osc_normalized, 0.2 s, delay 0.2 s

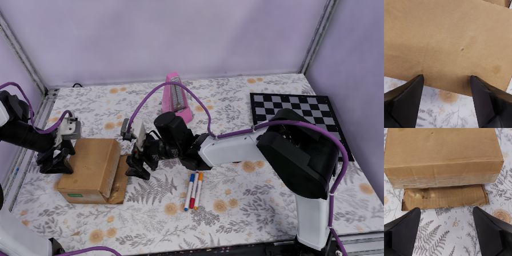R 274 144 105, 17 92 -36, 99 -17 2, 70. L 289 317 113, 9 -60 -79, -99 -15 0, 59. Camera -125 -4 717, 64 -5 -77, -8 -100 -1

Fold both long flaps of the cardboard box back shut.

[-0.002, -0.006, -0.145, 0.047, 0.003, 0.006, -0.67, 0.003, 0.042, -0.002, -0.005, 0.001, -0.006, -0.43]
